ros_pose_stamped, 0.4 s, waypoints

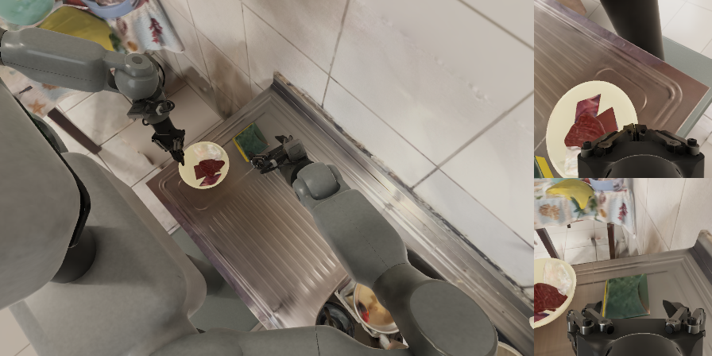R 415 86 81, 11 72 -69, 99 -17 -2, 89. L 213 214 45, -15 -45 -88, -65 72 -26, 3. Camera 160 -210 949, 21 24 -95, 74 -67 0
right_pose: {position: {x: 0.4147, y: 0.0865, z: 0.0809}, orientation: {x: -0.703, y: -0.591, z: -0.297, w: 0.260}}
right_gripper: {position: 0.0888}
left_pose: {position: {x: 0.2131, y: 0.2137, z: 0.0450}, orientation: {x: 0.322, y: -0.915, z: 0.194, w: 0.148}}
left_gripper: {position: 0.0034}

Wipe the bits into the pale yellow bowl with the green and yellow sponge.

right_pose: {position: {x: 0.4145, y: 0.0859, z: 0.0819}, orientation: {x: -0.706, y: -0.590, z: -0.294, w: 0.259}}
right_gripper: {position: 0.0894}
left_pose: {position: {x: 0.2116, y: 0.2150, z: 0.0370}, orientation: {x: 0.321, y: -0.915, z: 0.192, w: 0.150}}
left_gripper: {position: 0.0000}
